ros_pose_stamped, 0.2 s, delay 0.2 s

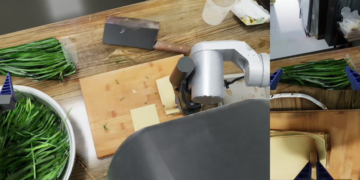R 268 -151 52, 0 0 -100, -100 2 0, 9. L 432 321 228, 92 -25 -29, -24 -97 4, 103. Camera 128 26 900, 25 -7 -97, -27 -96 0
right_pose: {position: {x: 0.2684, y: -0.1508, z: 0.0520}, orientation: {x: -0.701, y: 0.713, z: 0.001, w: 0.002}}
right_gripper: {position: 0.0092}
left_pose: {position: {x: 0.4321, y: 0.3208, z: 0.2285}, orientation: {x: 0.800, y: -0.087, z: 0.587, w: 0.090}}
left_gripper: {position: 0.1034}

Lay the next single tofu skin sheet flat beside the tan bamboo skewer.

right_pose: {position: {x: 0.2793, y: -0.1511, z: 0.0969}, orientation: {x: -0.701, y: 0.713, z: 0.001, w: 0.002}}
right_gripper: {position: 0.0047}
